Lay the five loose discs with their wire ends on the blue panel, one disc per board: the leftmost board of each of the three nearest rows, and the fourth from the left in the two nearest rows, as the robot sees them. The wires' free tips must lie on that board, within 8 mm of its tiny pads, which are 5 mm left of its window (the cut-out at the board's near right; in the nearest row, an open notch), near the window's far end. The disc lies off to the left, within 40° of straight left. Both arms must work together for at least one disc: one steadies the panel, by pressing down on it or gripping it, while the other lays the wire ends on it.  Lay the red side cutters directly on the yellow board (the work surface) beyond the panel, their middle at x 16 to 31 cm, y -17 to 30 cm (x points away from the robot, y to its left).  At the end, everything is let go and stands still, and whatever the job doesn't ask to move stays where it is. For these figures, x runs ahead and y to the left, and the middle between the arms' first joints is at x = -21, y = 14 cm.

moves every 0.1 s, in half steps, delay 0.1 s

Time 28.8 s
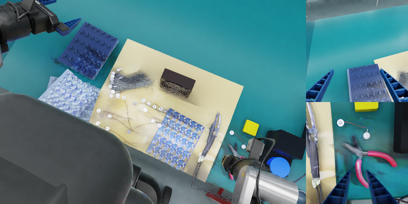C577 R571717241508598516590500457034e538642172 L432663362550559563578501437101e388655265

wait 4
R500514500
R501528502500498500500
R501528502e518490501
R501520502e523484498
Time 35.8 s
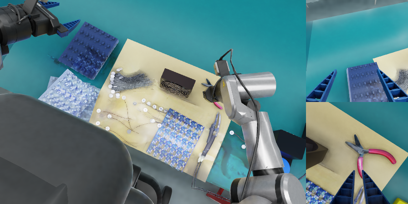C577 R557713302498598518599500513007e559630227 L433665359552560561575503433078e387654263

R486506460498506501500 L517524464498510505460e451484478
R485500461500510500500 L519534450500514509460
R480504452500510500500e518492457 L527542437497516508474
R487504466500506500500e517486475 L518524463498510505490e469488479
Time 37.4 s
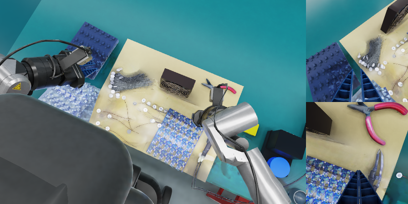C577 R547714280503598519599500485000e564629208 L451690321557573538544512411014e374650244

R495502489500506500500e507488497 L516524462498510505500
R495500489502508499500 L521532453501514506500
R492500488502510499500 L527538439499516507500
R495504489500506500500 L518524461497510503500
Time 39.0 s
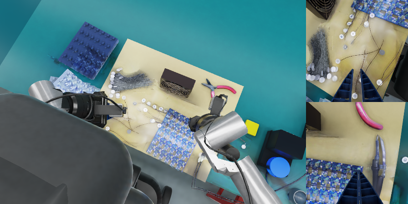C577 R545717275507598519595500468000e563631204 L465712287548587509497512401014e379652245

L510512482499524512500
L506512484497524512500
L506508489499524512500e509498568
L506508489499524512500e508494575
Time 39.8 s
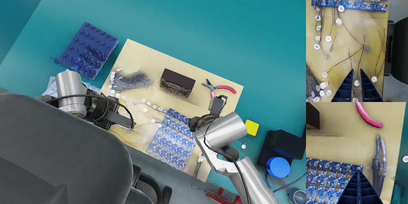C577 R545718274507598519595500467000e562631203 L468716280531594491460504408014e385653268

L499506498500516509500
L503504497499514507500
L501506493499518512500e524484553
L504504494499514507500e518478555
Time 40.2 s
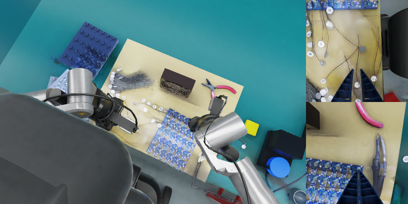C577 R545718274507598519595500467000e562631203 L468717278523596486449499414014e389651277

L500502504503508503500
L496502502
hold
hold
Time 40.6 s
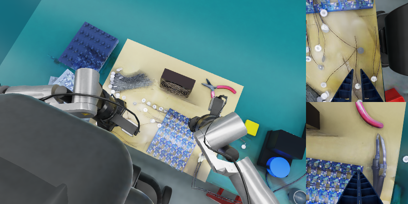C577 R545718274507598519595500467000e562631203 L468717279522597486446500416014e391649282

hold
L503514501
R501502502 L505526502
L504528500e504488523
R503502501 L501522497e501482530
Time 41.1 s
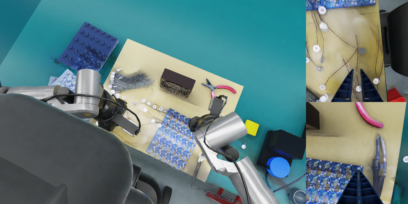C577 R545718274507598519595500467000e562632203 L469720279522597486446500416014e391649283

R501504502 L495516504
R501506502 L498510501
R500508500 L500506500498500501486
R499508498 L502502499498500501486e503484525
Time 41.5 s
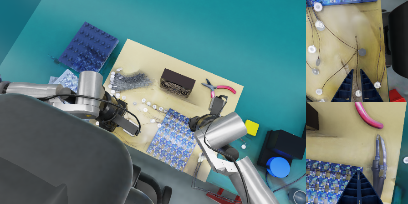C577 R545719275507598519594500467000e562632203 L469723279521597486446500416009e391646286

R499506498 L504492498e502478534
R499504498 L497484503
R498504496 L505478498
R498504496e494508496 L509480496
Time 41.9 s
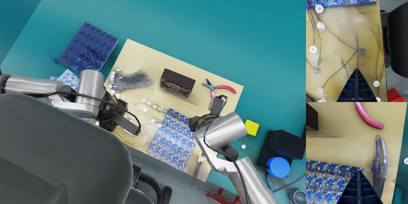C577 R545719275507598520595500467000e562632203 L469721279521597486446499416000e392643291

R499504498e494508496 L512482497e509480529
R498504496 L511484495e510476533
R498504496 L506488499
R498504496 L507490497
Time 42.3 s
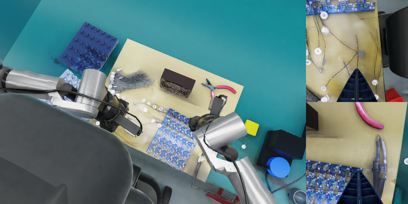C577 R545719275507598520595500468000e561633203 L470718278521597486447499415000e393641295

R498504496 L506490495
R498504496 L507490492e509480525
R498504496 L506492495e509476529
R498504496 L501496502
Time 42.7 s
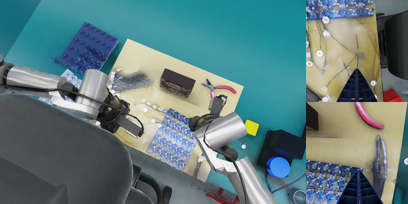C577 R545719275507598520595500468000e561633203 L471716277521597486447499415000e395639297

R498504496
R498504496
R498504496
R498504496
R498504496
R498504496
R498504496
R498504496 L521500488500498500500
R498504496 L541500475500494500500
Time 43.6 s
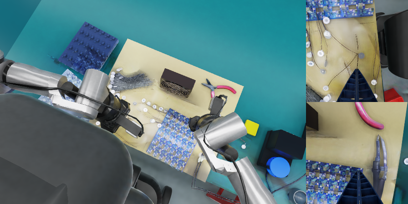C577 R545719275507598520595500468000e561633203 L473716277521597486447499415000e398638298

R498504496 L557500466501494497500
R498504496 L560500464502494499500e566506501
R498504496 L553500467e567496507
R498504496 L556500468500498500500
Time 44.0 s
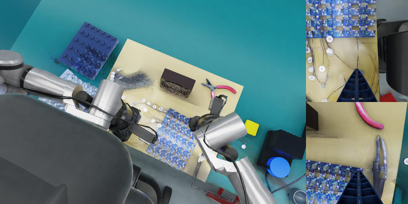C577 R545719275507598520595500468000e561633203 L484715270522597488451500413000e409641297

R498504496 L559500465500494500500
R498504496 L551500468
R498504496 L545504473500496500500e556490499
R498504496 L543508474500494500500e558484502
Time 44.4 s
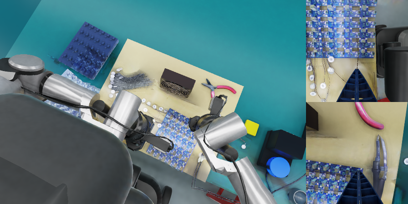C577 R545719275507598520595500468000e561633203 L495716263523597488455499411000e419642295

R498504496 L530518484
R498504496 L514530492
R498504496 L504530498
R498504496 L501524497e512494503
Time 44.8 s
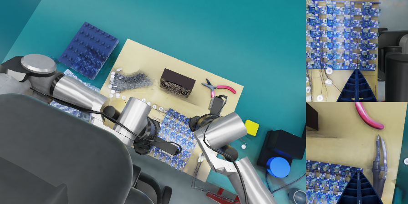C577 R545719275507598520595500468000e561633203 L499720261523597488456500410000e425640295

R498504496 L501516497e512488508
R498504496 L500510504
R498504496 L499506503501500502514
R498504496 L500504500501500502513
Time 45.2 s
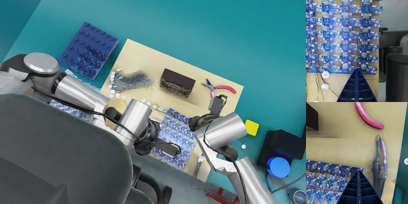C577 R545719275507598520595500468000e561633203 L499722261523597488456500410003e427640295

R498504496 L500502500501500502509
R498504496 L497502499
R498504496 L497504499
R498504496 L497504499
R498504496 L497496499
R498504496 L497488499
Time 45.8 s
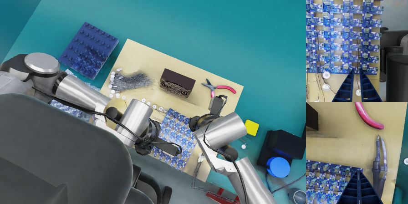C577 R545719275507598520595500468000e561633203 L499722261523597489456500410012e427639295

R498504496 L500474500
R498504496 L502464504
R498504496 L503474503e506480517
R498504496 L503490503e506484513
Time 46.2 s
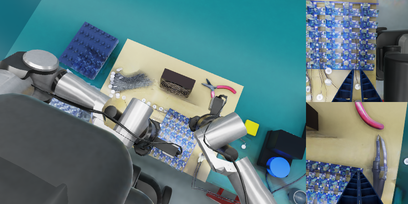C577 R545719275507598520595500468000e561633203 L499717260522597488456499410012e427638297

R498504496
R498504496
R498504496
R498504496
R498504496
R498504496
R498504496 L474500505
R498504496 L448502510499502498500
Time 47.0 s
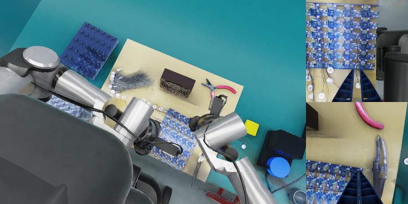C577 R545719275507598520595500468000e561633203 L497717261523597489456500410012e425636299

R498504496 L432506515500504500500
R498504496 L431504513
R498504496 L441502511500504500500
R498504496 L448502510500506500500
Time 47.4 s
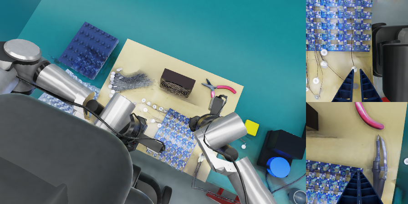C577 R545719275507598520595500468000e561633203 L486717264523597488454500411012e416635302

R498504496 L458502508
R498504496 L461504507500504500500
R498504496 L469502503500506500500
R498504496 L472502506
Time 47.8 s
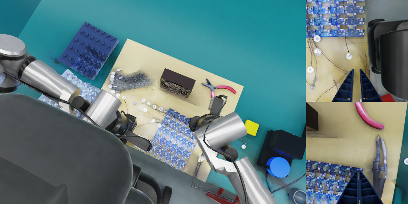C577 R545719275507598520595500468000e561633203 L476718266522597487450500413012e407633304

R498504496 L477500504500504500500
R498504496 L479502503
R498504496 L484502503500504500500
R498504496 L484502503500506500500
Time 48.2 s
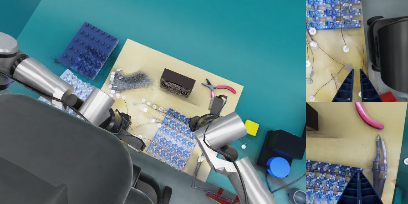C577 R545719275507598520595500468000e561633203 L472718267522597487448500414012e403631305

R498504496 L486500502
R498504496 L487500501500504500500
R498504496 L489500500500506500500
R498504496 L487502501
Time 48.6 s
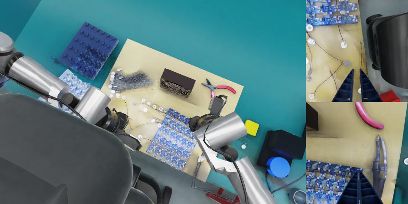C577 R545719275507598520595500468000e561633203 L470718267522597486446500416012e401630306

R498504496 L492500501
R498504496 L492500501500504500500
R498504496 L491502500
R498504496 L492502501
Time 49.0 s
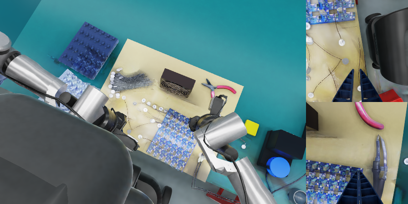C577 R545719275507598520595500468000e561633203 L468718267521597486444500417012e400630306

R498504496
R498504496
R498504496
R498504496
R498504496
R498504496
R498504496
R498504496
R498504496 L499508498
R498504496 L498518496
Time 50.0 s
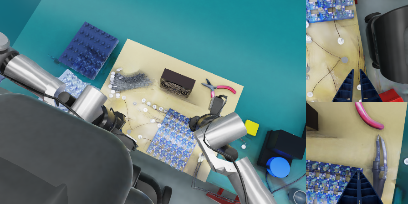C577 R545719275507598520595500468000e561633203 L467718267522597486444500417012e399630306

R498504496 L499522498
R498504496 L501520497
R498504496 L502516499
R498504496 L502512499
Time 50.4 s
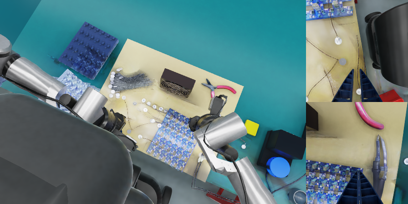C577 R545719275507598520595500468000e561633203 L467722267521597486444500417012e399631305

R498504496 L502506499500500500488
R498504496 L500502500500500500488
R498504496
R498504496
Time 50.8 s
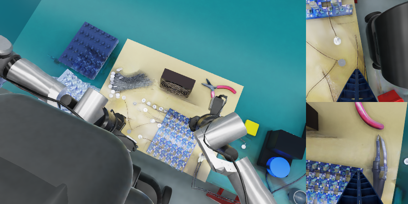C577 R545719275507598520595500468000e561633203 L467723267521597486444500417000e400631305

R498504496
R498504496
R498504496 L506500504
R498504496 L511500510
R498504496 L513492509
R498504496 L511486506
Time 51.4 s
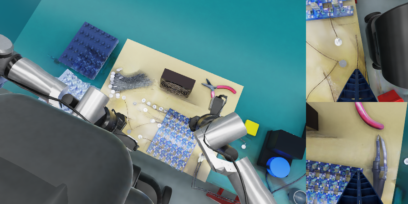C577 R545719275507598520595500468000e561633203 L468723268521597485444500417000e401631305

R498504496 L517466494
R498504496 L525448487
R498504496 L520464491
R498504496 L510486498
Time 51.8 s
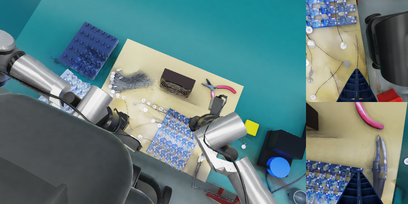C577 R545719275507598520595500468000e561633203 L472716267521597485444500417000e403630306

R498504496
R498504496
R498504496
R498504496
R498504496
R498504496
R498504496
R498504496 L524500485500496500500
R498504496 L548500470500490500500
R498504496 L561500461500490500500
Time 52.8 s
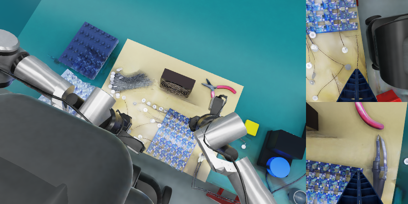C577 R545719275507598520595500468000e561633203 L476715263522597486447500415000e408632305

R498504496 L560500464500492500500
R498504496 L560500464500494500500
R498504496 L561504466500490500500
R498504496 L558506467500488500500
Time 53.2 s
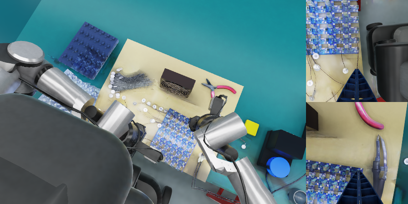C577 R545719275507598520595500468000e561633203 L487715256522597487452499413000e419636301

R498504496 L535504480502494499500e544496491
R498504496 L516518491e526492499
R498504496 L506534499
R498504496 L502534499
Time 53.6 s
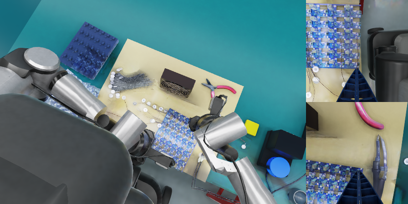C577 R545719275507598520595500468000e561633203 L494718252523597489455500411000e427637297

R498504496 L499526498
R498504496 L498518501
R498504496 L498512501
R498504496 L498508501500498500514
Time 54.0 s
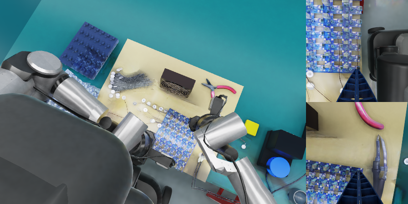C577 R545719275507598520595500468000e561633203 L494722252523597489455500411000e428638296

R498504496 L500504500500498500513e504494505
R498504496 L498504501500500500509e506494504
R498504496
R498504496
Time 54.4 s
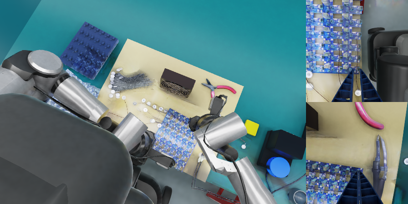C577 R545719275507598520595500468000e561633203 L494722252523597488455500410012e428638296

R498504496
R498504496 L499494503
R498504496 L499486503
R498504496 L500472500
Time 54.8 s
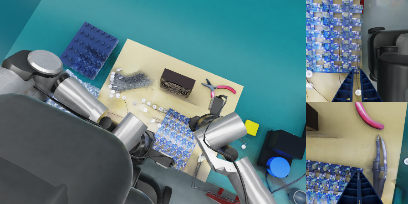C577 R545719275507598520595500468000e561633203 L494721252523597489455500411012e428637297

R498504496 L502464499
R498504496 L502476499
R498504496 L502490499
R498504496
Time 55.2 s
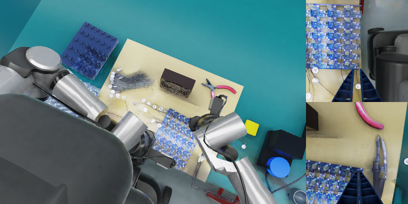C577 R545719275507598520595500468000e561633203 L494717252523597489455500411012e427636299

R498504496
R498504496
R498504496
R498504496
R498504496
R498504496
R498504496 L473502514500502500500
R498504496 L448502526500504500500
R498504496 L433506532501506502500
R498504496 L434504530498506501500
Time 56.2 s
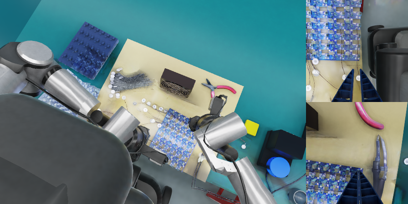C577 R545719275507598520595500468000e561633203 L486717257523597488453500412012e421634302

R498504496 L449504523
R498504496 L449504523500504500500
R498504496 L446502522500508500500
R498504496 L445504525501506502500
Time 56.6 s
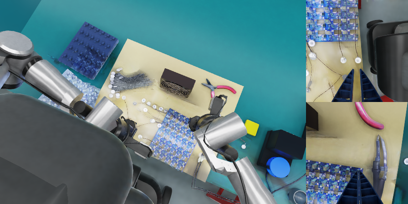C577 R545719275507598520595500468000e561633203 L475717263522597487450500413012e410630306

R498504496 L454502519500506500500
R498504496 L461502515500506500500
R498504496 L465502516498506501500
R498504496 L472502511498506501500
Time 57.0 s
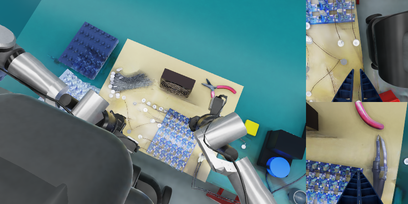C577 R545719275507598520595500468000e561633203 L467717266522597486446500416012e402627308

R498504496 L474502512500506500500e471492500
R498504496 L479502507500506500500e475496498
R498504496 L481502506500504500500
R498504496 L486500504499506498500
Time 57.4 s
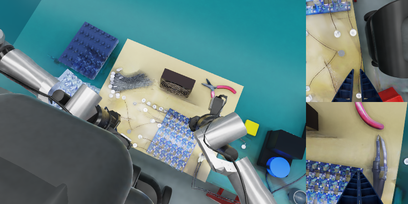C577 R545719275507598520595500468000e561633203 L462717269521597486443500418012e397624309

R498504496 L486502504500506500500
R498504496 L486502504498506501500
R498504496 L488500503498508501500
R498504496 L487502506500506500500
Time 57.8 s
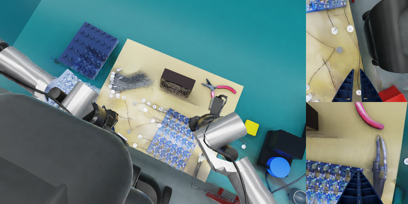C577 R545719275507598520595500468000e561633203 L460717270520597484439499421012e395623310

R498504496 L489502505500506500500
R498504496 L493502503
R498504496 L495500502
R498504496 L491502504500504500500
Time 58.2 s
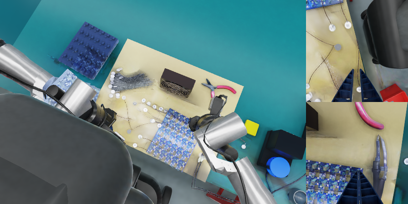C577 R545719275507598520595500468000e561633203 L459718270520597484437500422012e395621310

R498504496 L492502501
R498504496
R498504496
R498504496
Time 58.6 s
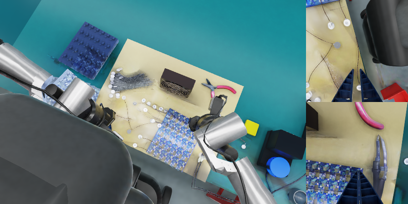C577 R545719275507598520595500468000e561633203 L457718271519597483436499423012e394621310

R498504496
R498504496
R498504496
R498504496
R498504496
R498504496 L501510497
R498504496 L500518496
R498504496 L500522496
R498504496 L501522497
R498504496 L501516497
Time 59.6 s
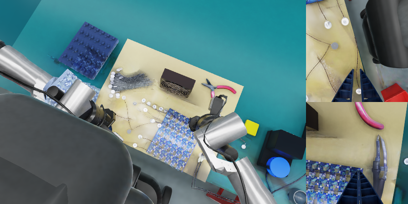C577 R545719275507598520595500468000e561633203 L458721271519597483436500423012e394622309

R498504496 L501510497
R498504496 L501506497500500500488
R498504496 L501504497500500500488
R498504496
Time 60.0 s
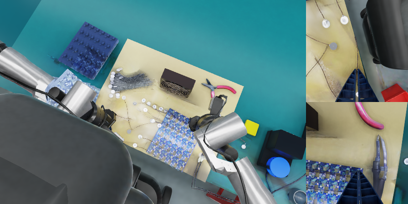C577 R545719275507598520595500468000e561633203 L458723270519597483436500423000e395623309

R498504496
R498504496
R498504496
R498504496 L500492500
R498504496 L498482501
R498504496 L518464511
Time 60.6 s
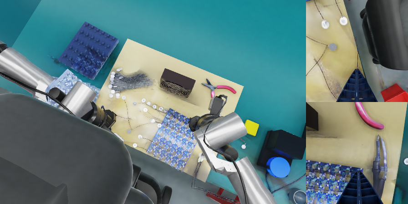C577 R545719275507598520595500468000e561633203 L457721270519597483436499423000e395623310

R498504496 L539450522
R498504496 L532464518
R498504496 L513486505
R498504496
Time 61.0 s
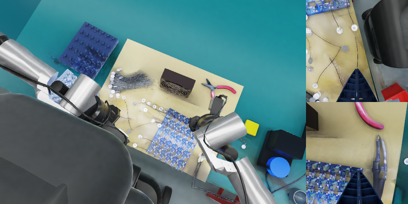C577 R545719275507598520595500468000e561633203 L462716273519597483436499423000e398620311

R498504496
R498504496
R498504496
R498504496
R498504496
R498504496 L522500490500498500500
R498504496 L542500481500494500500
R498504496 L560500473501494497500
R498504496 L564500471502494499500
